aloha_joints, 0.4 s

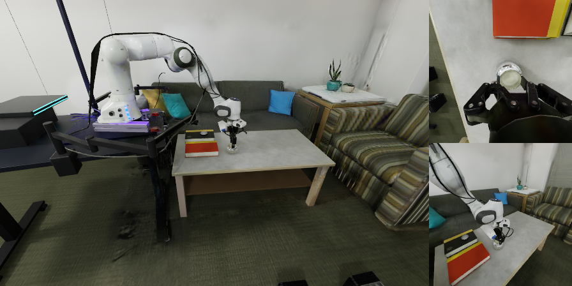R joints 15 85 -17 -71 36 152 -9, 645 0 61, 0 0 -100, 19 98 -1, 59. Camera 193 -1077 744, 24 83 -50, 96 -28 0
[0.269, 1.478, -0.291, -1.243, 0.636, 2.658, -0.160, 0.67]

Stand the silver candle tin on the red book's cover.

[0.323, 1.199, -0.279, -1.593, 0.664, 2.725, -0.224, 0.21]
